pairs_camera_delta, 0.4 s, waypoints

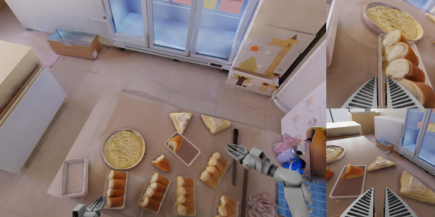R 370 221 1143, -60 -30 74, 72 -61 34, 19. L -344 515 1152, 26 -28 92, 95 -13 -30, 15. Camera 1294, 0 -49 -87

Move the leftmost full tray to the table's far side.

R: position x=+1 y=-1 z=-1 rotation rx=+0.0 ry=+0.1 rz=-0.1 grip=+1 | L: position x=+0 y=+0 z=+4 rotation rx=-0.1 ry=-0.3 rz=+0.0 grip=-5
